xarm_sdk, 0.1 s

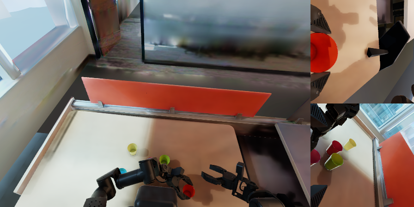R 334 -276 271, 49 78 -40, 60 -63 -50, 108. L 237 -219 131, -26 -78 -57, -96 27 6, 76. Camera -43 2 1241, 66 4 -75, 9 -100 3
right.set_servo_cartesian([334.0, -276.5, 271.1, -128.6, -50.4, -0.5])
right.set_gripper_position(850)
left.set_servo_cartesian([236.7, -219.5, 131.2, 173.8, -55.1, -100.7])
left.set_gripper_position(603)

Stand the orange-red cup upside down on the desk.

right.set_servo_cartesian([347.4, -247.3, 270.9, -119.9, -47.0, -6.0])
left.set_servo_cartesian([257.2, -198.6, 165.7, 153.8, -61.6, -73.0])
left.set_gripper_position(490)
